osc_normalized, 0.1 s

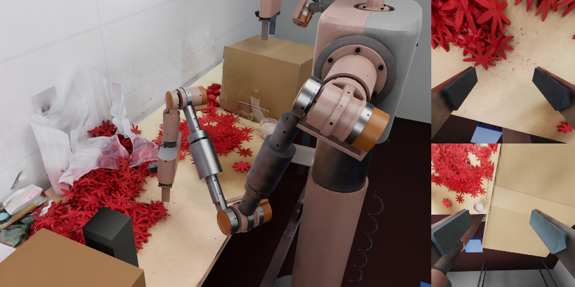R 383 -388 367, 1 0 -100, 0 -100 0, 78. L 437 278 76, 11 2 -99, 39 -92 3, 76. Camera -67 999 775, 37 -76 -53, -90 -44 0

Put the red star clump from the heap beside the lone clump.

[0.000, 0.000, 0.000, 0.000, 0.000, 0.000, -1.00, -0.006, 0.050, 0.003, 0.008, -0.001, 0.007, -0.93]
